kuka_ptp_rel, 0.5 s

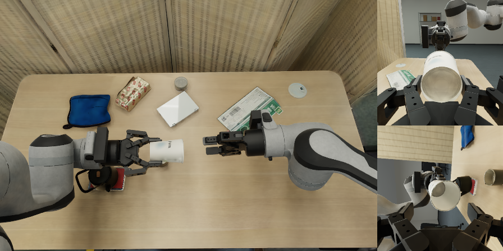R joints 83 -80 -101 -149 0 143 -59, 428 -85 222, 2 99 -14, 3 -15 -99, 85. L joints -3 14 10 -141 -82 90 110, 426 58 201, 1 -99 -11, -100 -1 1, 57. Camera 189 -30 880, 42 -1 -91, -5 -100 -1

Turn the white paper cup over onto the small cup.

R: PTP_REL {A1 -4.34, A2 16.59, A3 10.04, A4 0.01, A5 -2.73, A6 -2.72, A7 7.60}
R: GRIP(85.0)
L: PTP_REL {A1 -5.00, A2 -6.86, A3 -1.20, A4 -0.76, A5 9.58, A6 20.03, A7 -11.12}
